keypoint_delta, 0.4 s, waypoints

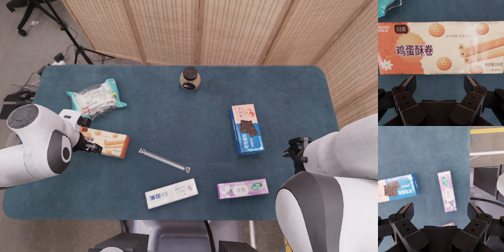R 258 523 68, 2 100 1, -8 1 -100, 85. L -382 755 186, 0 100 0, 98 0 -19, 75. Camera 838, 0 94 35, 100 0 0

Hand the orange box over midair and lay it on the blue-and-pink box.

L500503503504501501495501499
